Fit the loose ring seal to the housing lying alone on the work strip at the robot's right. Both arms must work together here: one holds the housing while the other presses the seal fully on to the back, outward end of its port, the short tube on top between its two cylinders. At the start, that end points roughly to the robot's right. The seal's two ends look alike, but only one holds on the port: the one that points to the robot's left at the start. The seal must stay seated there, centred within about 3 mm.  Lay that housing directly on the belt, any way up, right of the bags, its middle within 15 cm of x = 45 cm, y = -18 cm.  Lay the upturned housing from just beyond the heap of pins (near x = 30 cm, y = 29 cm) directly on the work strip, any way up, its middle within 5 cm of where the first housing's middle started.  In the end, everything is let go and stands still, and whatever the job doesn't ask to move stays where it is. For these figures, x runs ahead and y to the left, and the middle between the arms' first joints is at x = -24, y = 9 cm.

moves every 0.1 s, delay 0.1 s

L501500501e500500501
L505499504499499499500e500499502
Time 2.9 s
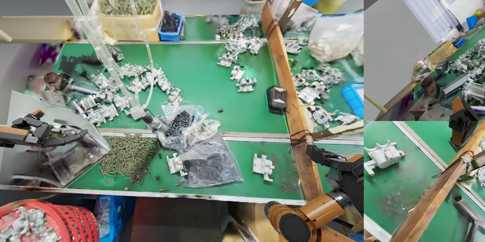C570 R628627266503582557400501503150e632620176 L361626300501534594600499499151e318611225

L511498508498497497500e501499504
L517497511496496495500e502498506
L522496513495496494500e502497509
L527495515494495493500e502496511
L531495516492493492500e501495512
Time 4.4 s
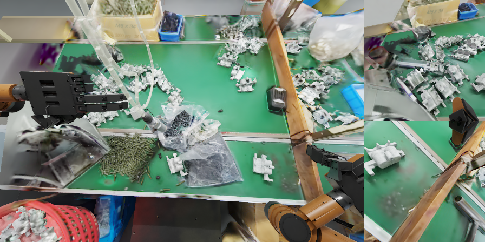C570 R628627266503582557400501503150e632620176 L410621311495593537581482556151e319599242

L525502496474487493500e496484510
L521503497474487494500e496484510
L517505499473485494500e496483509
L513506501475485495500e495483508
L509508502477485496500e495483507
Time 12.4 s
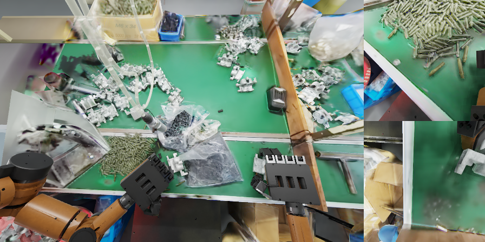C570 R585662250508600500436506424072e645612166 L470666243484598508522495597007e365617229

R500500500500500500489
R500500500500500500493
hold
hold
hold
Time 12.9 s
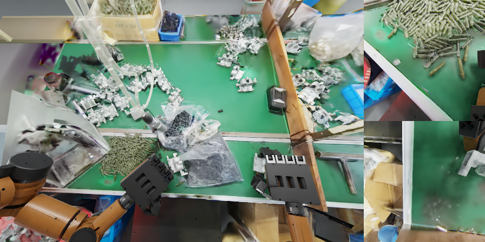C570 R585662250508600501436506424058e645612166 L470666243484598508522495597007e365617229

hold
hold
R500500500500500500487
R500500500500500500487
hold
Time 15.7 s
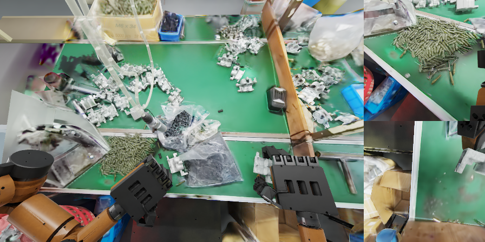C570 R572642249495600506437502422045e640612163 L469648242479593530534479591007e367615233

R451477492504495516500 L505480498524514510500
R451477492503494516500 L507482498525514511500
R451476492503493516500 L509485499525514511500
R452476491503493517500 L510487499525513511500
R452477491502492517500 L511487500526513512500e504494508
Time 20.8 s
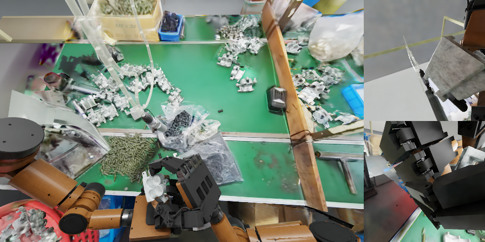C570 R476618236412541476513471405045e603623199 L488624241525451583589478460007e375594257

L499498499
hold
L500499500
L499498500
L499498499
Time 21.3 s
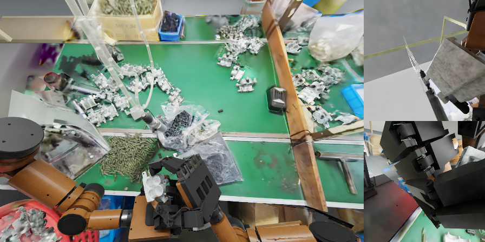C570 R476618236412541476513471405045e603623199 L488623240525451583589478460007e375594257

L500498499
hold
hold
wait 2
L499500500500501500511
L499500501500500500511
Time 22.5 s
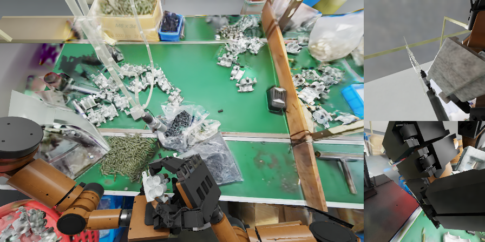C570 R476618236412542476513471405045e603623199 L487623241525451583589478460027e375594258

L503509502
L503510502
L503511502
L501506502
hold
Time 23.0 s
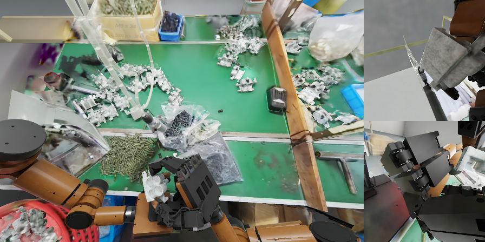C570 R476618236412542476513471405045e603623199 L489628242525451583589478460027e376595256

hold
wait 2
R499491500
R497482501
R506474513501500498500
R516470525503501495500
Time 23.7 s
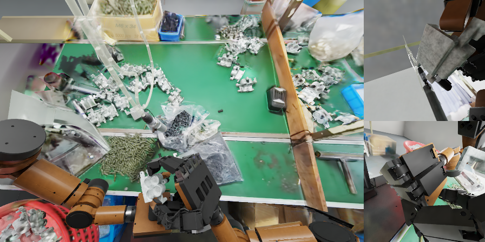C570 R476613237413543476512472405045e604622200 L489628242525451583589478460027e376596256

R528484535505503492500e523497525 L496499500498498497500
R537501540506503490500e532495527 L493497501495495495500
R540509540506503489500 L484494503490489491500
R541513541505504489500 L477492504485485487500
R537515542504504488500 L473493504483484485500
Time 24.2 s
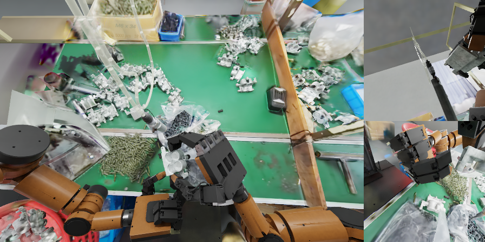C570 R494610256421560485503479402045e618621210 L484626243509459591590464475027e374601252

R534516544503505488500 L471492505483483483500
R532516545502506488500 L470492505484482483500
R530517546502507488500 L470493505484482483500
R529517546501507488500 L470495505484483483540e493519469
R527517545501507488500 L470495506485484483540e493517471
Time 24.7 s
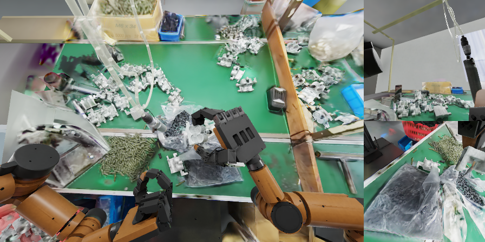C570 R513619279437577495488484402045e629616217 L467622247470494595575436520040e371612238

R527517546501508487500 L467497508485483482540
R527517546500508487500 L467498507485484482530
R526517546500507488500 L466501509486485482512
R526518546500507487500 L465504511487485482500
R527519546499508487500 L466507516489485482500
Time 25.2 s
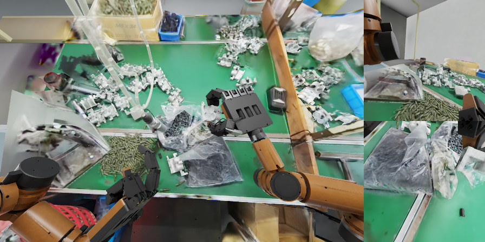C570 R528630304458591502470489405045e631613224 L449621253448535578539428558097e368618226

R526519545499508487500 L467509521490485482500e489504491
R526520543499507487500 L472510526490486483500e489502495
R526521543498507487500 L474513531490486483500
R527523542498507486500 L477513534491486484500
R527524541498507486500 L480513537491486484500
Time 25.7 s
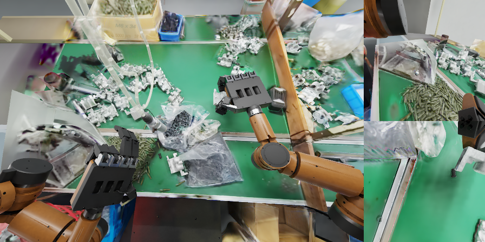C570 R544642327484599502455495411045e626609233 L434627267447567552496437578097e363619225

R523524533498506488500 L483513538492486484500
R519525527498505490500 L485513539493486484500
R510526515499503494500 L488513540493486484500
R503527506 L489513541492485484500
R501520501 L494513541492485484500
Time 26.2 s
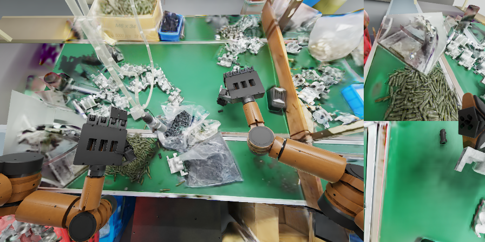C570 R554657341501600500447500415045e619606239 L427635288462589526457458580097e365617229

R501512500 L499513542493485484500
R500505500500500499522 L506512541492485484500
R500501500500500499522 L512512540492485485500
R500498500500500500526 L516512533493487488500
R500497500500500500518 L518513526493489491500
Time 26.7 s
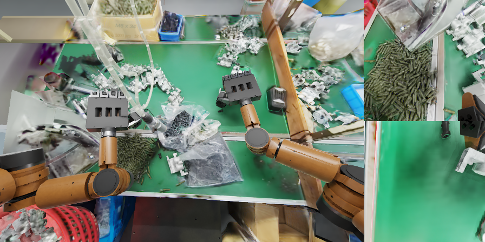C570 R554661341502600499447501415077e617606238 L432643311488599502427489567097e379614232

R500495500500500500524 L511514514496494495500
R500494500500500500517 L503513503
R500487500500500500510 L500508500
R500480500 L500502499
R500474501
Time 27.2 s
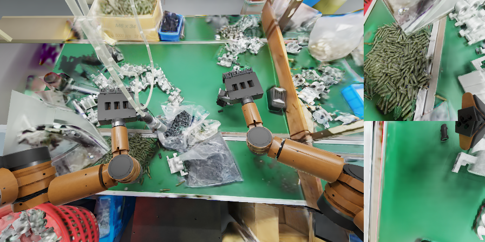C570 R554656341502600499447501415106e619606239 L435648314492600498423495563097e387611233

R500470501
R499476500
R499482500
R500491500 Le499497505
R500498500e498503497 Le499497506
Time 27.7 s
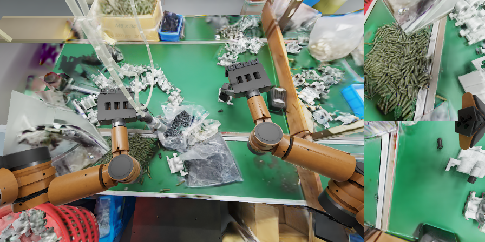C570 R554644341502600499447501415106e621604240 L435648314492600498423495563097e387611233

R500500500e498503497
hold
hold
hold
hold
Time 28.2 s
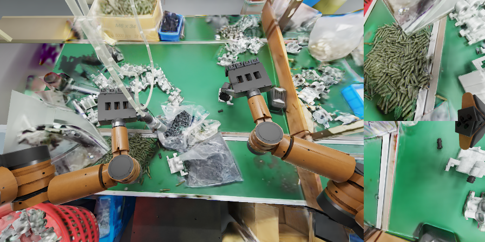C570 R554644341502600499447501415106e621605240 L435648314492600498423495563097e387610234

hold
hold
R498496496501499502500 L500509500
R497492492502499503500 L501518500
R494485481505497505500 L501523500
R489478471508495508500 L501525500
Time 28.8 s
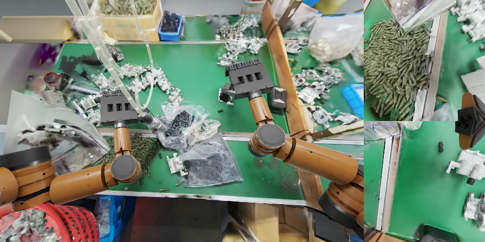C570 R553641338498600503448501414106e623606238 L435653315492600498423495563097e387610233

R489477464509495509500 L500522499
R489478461510494509500 L500518499
R488479459509494508500 L500511500499500501492
R489480458508494508500 L499506501499500501492
R488480457509493509500 L499502502500500500491
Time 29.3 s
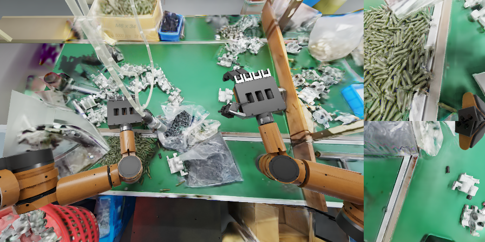C570 R545626316478595521458510410106e633610227 L435663315491600497423495563087e389610232

R489481458509493508500 L499500501500500500492
R489481457508493508500 L499500502500500500490
R490481457508493508500 L499500502500500500492e497497506
R490481457508493508500 L499500501500500500490e497497506
R490481456508493508500 L500499502501501500493
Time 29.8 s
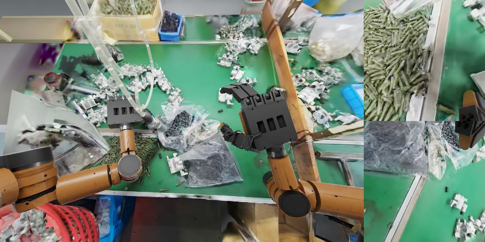C570 R538615292460586533468521408106e640612218 L435663315491600497423495563067e389610233

R490481456507493508500 L500500501500500500486
R490481457507492508500 L500500500500500500490
R490480457508492508500
R491481457508492508500
R491481456507491509500e502503488 L500495500
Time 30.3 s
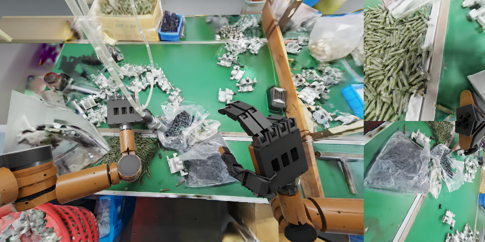C570 R532604271444574538477530407106e642613214 L435663316491600498423495564052e388610234

R491481457507492508500e500504488 L500490499
R492481459507492508500 L502479497
R492481457508491509500 L503470496
R493484462507492507500 L504470496
R494487469505493506500 L503472496
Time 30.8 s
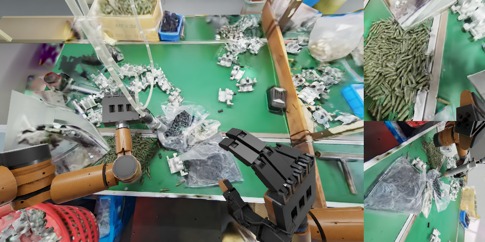C570 R527594248427558537486541410106e641614210 L435652314491600498423494564052e387609235

R496490479504496505500 L502480498
R498494488502498502500 L502490499e500495508
R499497494 L501496499e500496506
L501498501
hold
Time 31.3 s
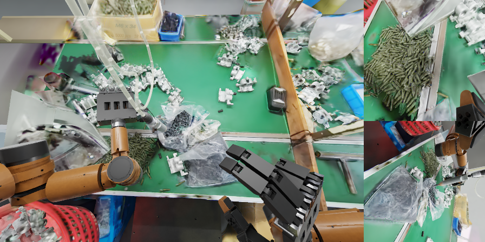C570 R525590239422552535489544411106e640615210 L436645313491600498423495564052e386608237

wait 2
L495497496501502503500
L490495493503503506500
L484490485507506512500
L479486477509509518500
L481484473510510522500
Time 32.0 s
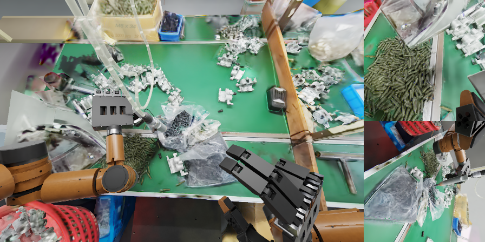C570 R525590239422552535489544411106e640615210 L430641308477597507430479568052e381610237

L485481471511511524500
L492480469510510524500
L496480469510509524500
L501479469510509524500
L504479469510508525500
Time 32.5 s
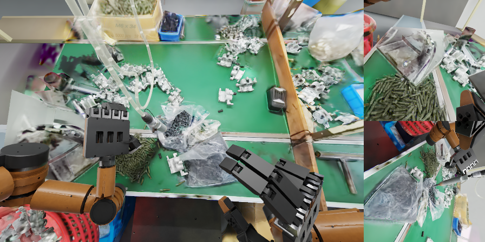C570 R525590239422552535489544411106e640615210 L424630292440573533463438569052e373613236

L507479469510507525500
L510480470510507525500
L513480472511506525500
L515481473511505524500
L517481475510504525500
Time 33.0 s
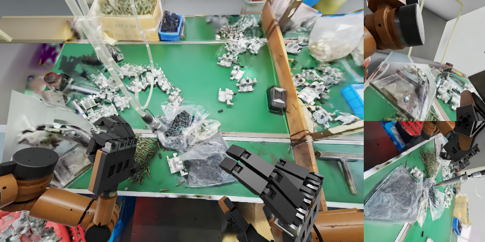C570 R525590239422552535489544411106e640615210 L428618276420528553507416554052e374614233

L520481476511504526500e500505491
L522482477512503525500e499505490
L522483478512502525500
L525483479512502525500
L526484480512502525500
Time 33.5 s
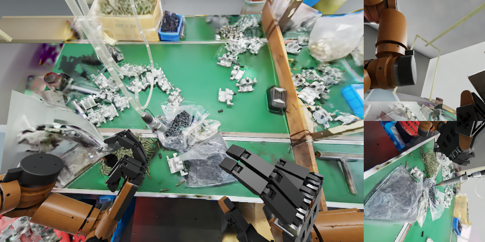C570 R525590239422552535489544411106e640615210 L439607263422473557551420533052e376615229

L527485481513501525500
L527485482514501525500
L529486484514501524500e494502499
L530486485514500524500e493502499
L529488487515499524500
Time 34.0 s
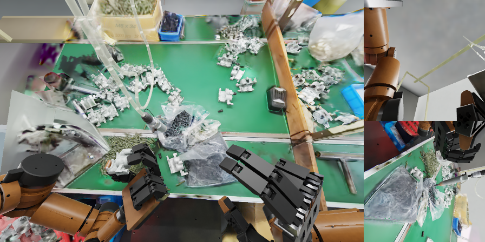C570 R525590239422552535489544411106e640615210 L454598252448426543584448512052e375615230

L531488489515500523500
L533489491516500523500
L532490493516500522500
L533491495517499522500e496496508
L533492497517499521500e496496508
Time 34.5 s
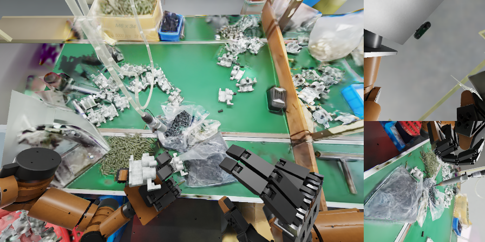C570 R525590239422552535489544411106e640615210 L473592246487402513599488502052e375613235

L533495499518499521500
L534496499520500520500
L533500500522500519500
L531503500522499518500
L530508501524499518500
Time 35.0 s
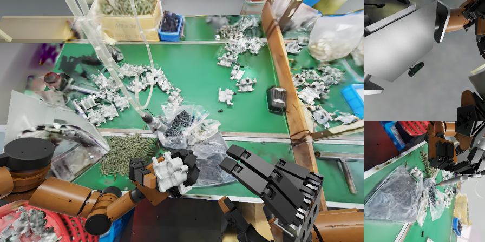C570 R525590239422552535489544411106e640615210 L491591244526407473597525507052e376609241

L529512502525499516500
L526513501523499513500e509492506
L523513499521499511500e509495503
L517505499512499506500
L514496498504500502500
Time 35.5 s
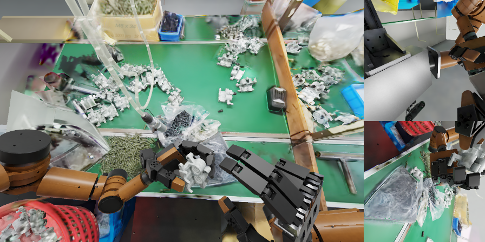C570 R525590239422552535489544411106e640615210 L506597243547437439588542524052e380604246

L508496498
L502498500
L500500500
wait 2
R494504502
R488507503499501498500
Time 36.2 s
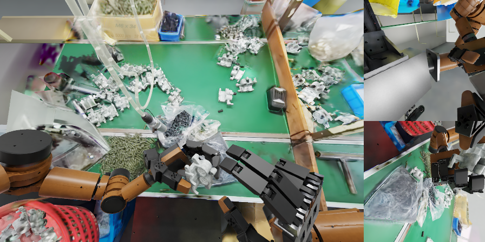C570 R524591240422552535489544411106e638616210 L508596242547438438587542524052e382603246

R481509505499501496500
R476511506498501495500
R478511506498502497500
R482510505
R485509504
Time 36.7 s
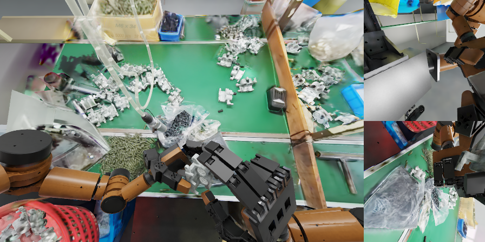C570 R514596243426558536490542410106e631618210 L508596242547438438587542524052e382603246

R487508504
R493504502
hold
hold
hold
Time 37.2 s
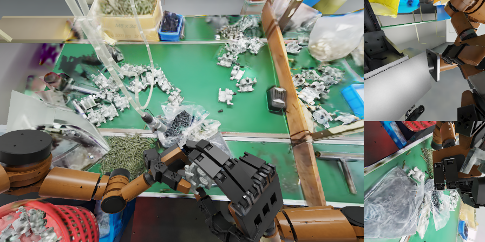C570 R510598244426557536489542410106e626619210 L508596242547438438587542524052e382603246

R499501501500500499486
R498502501500500498486
R498500502500500499490
R498499503500500500490
R499498502500500500490
R499498502500500500493
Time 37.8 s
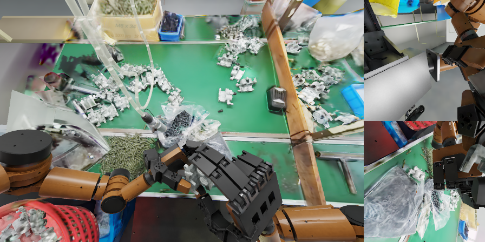C570 R509598245427559536490542410078e626619211 L508596242547438438587542524052e382603246

R500499501500500500487
R500500501500500500490
R500500501500500500480
R500500500500500500484
hold
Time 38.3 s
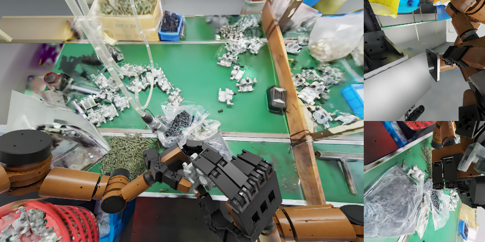C570 R509598245427559536490542410047e626619211 L508596242547438438587542524051e382603246

hold
hold
hold
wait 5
L500500500500500500527
L500500500500500500527
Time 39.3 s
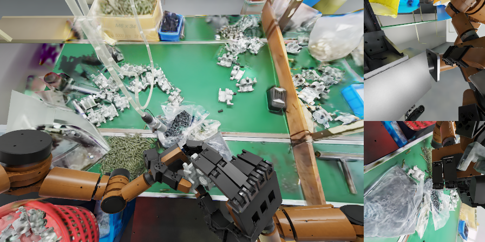C570 R509598245427559536490542410046e626619211 L508596242547438438587542524068e382603246

L500500500500500500508
hold
hold
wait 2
L499501500500501500514
L498503499499503500514
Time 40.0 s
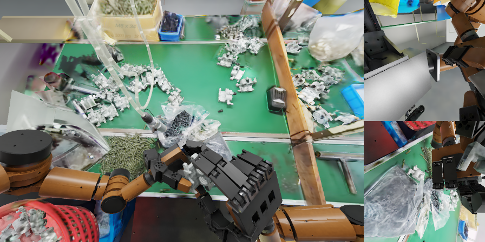C570 R509598245427559536490542410046e626619211 L508596242547437438588542524085e382603246

L497505498499505500516
L496506498499507500512
L495507498499508501511
L494507498499508501507
L495506499499507501500
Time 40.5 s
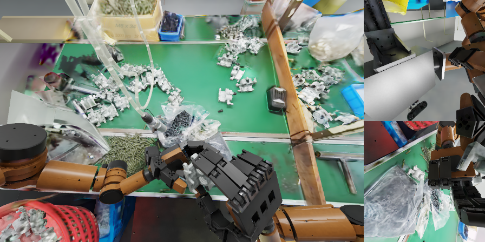C570 R509598245427559536490542410046e626619211 L506599241540436435590543512108e380600250

L497505499499506501500
L499503499
hold
hold
hold
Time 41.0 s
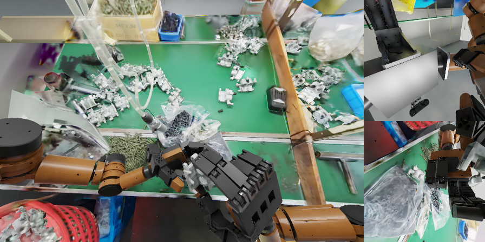C570 R509598245427559536490542410046e627619211 L505600241536435433590544506109e380597253

R506494499
R513489498
R524483497499501499500
R533479496
R537499500496507496500
R538520505493514492500
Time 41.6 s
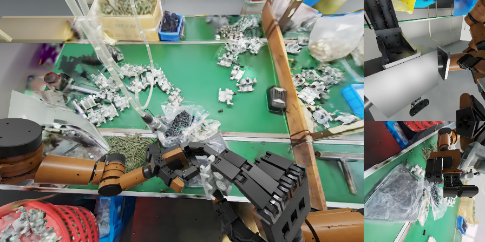C570 R523592244431562538486540410046e636617206 L505600241536435433590544506109e379597253

R535529505491515491500 L495498497
R534533505490516491500 L491496493
R534534505490516491500 L487494490
R533534505490516490500 L484492487
R534534505490516490500e503498464 L487494490
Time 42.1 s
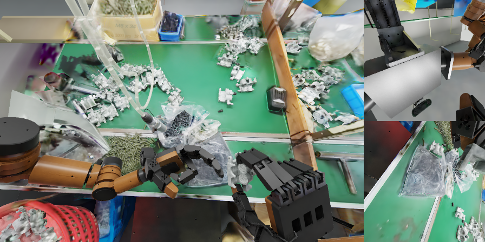C570 R540608246454578543467529410045e641617191 L501598237536436432590544506109e376598254

R534533505491515490500e501498465 L491496493
R535533505491515490500 L495497496
R535533504490516490500
R535532504490516489500
R534532504490515490500
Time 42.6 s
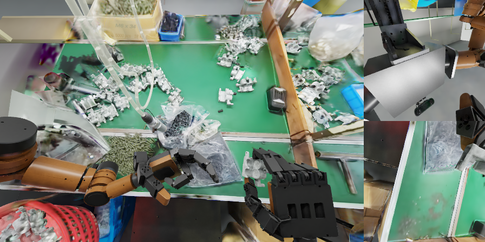C570 R559626249483592536446522419045e640616176 L497597235536435433590544506109e372598254

R535532504490515490500
R535531504490516489500
R534531503490515490500
R533531503490514490500
R525530502493511492500
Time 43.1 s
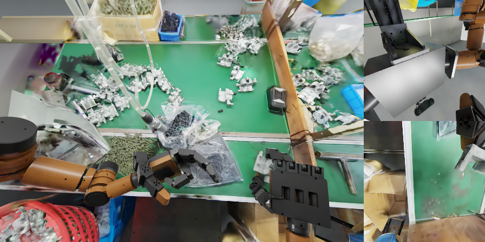C570 R581645250513598516427520435045e633617168 L497597235536435433590544506109e372598254

R515529501496507496500
R507523501498503498500
R502517501
R501508500
hold
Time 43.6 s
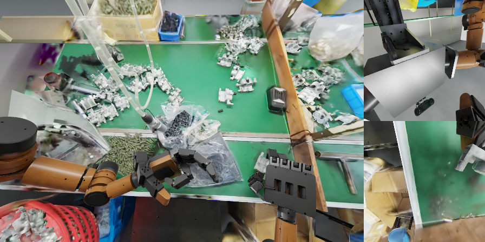C570 R585656250517598512424520439045e630618168 L497597235536435433590544506109e372598254

hold
hold
R500507500499501500500
R499514500497502501500
R499513500
R500509500
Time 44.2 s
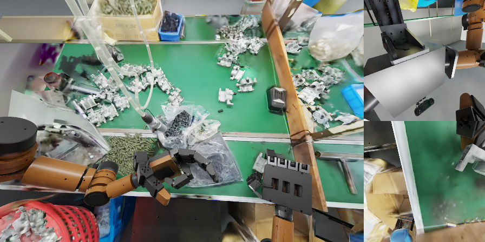C570 R584659250516598509423518439045e629618168 L497597235536435433590544506109e372598254

R500504500500500500522
R500501500500500500522e502502508
R500499500500500500525e502502509
R499497501500500500518
R500495501500500500524
